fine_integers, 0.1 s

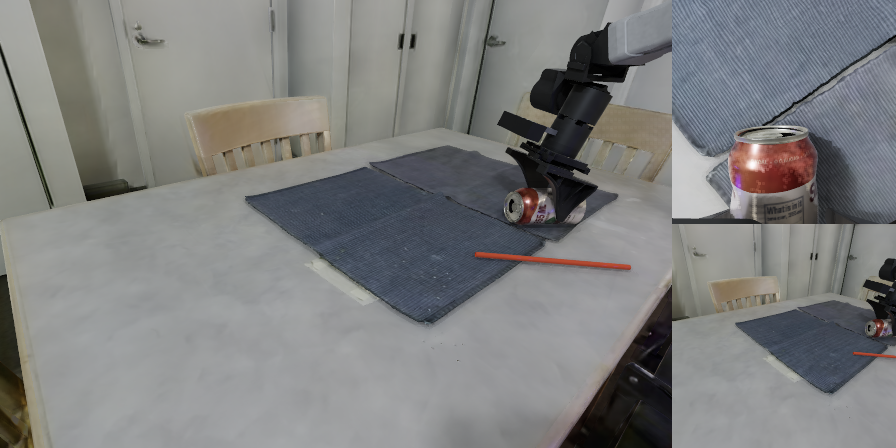R 414 -191 34, 15 24 -96, 82 -58 -2, 74. Camera 198 513 310, 66 -59 -47, -65 -76 4
41441,-19142,3392,-26424,-13633,-3609,7400

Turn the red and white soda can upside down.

41767,-18333,4252,-24193,-13229,-7377,7397
